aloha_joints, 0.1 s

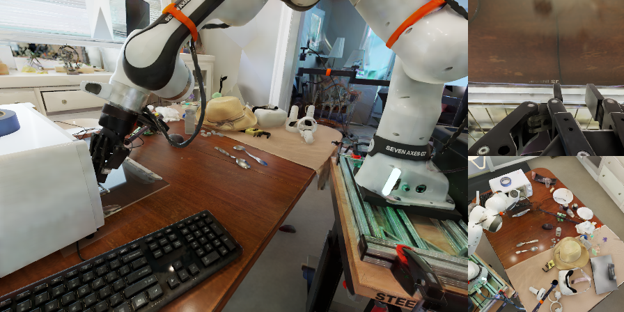R joints -4 47 27 -99 10 160 -66, 676 300 69, 17 44 -88, -93 36 0, 31. Camera 248 651 356, 25 -87 -42, -95 -31 8
[-0.066, 0.828, 0.471, -1.735, 0.177, 2.795, -1.156, 0.35]

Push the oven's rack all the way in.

[0.007, 0.893, 0.439, -1.623, 0.162, 2.779, -1.103, 0.36]
